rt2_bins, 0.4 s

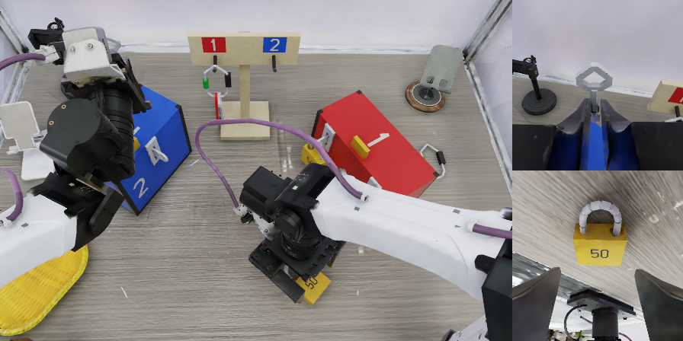R 160 -110 58, -6 -4 -100, 73 -68 -2, 77. L 426 194 292, 98 14 13, 13 -99 9, 10. Camera 5 0 720, 48 -2 -88, -1 -100 2

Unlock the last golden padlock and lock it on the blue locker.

0 127 128 129 128 128 128 27 128 128 128 128 128 128 255
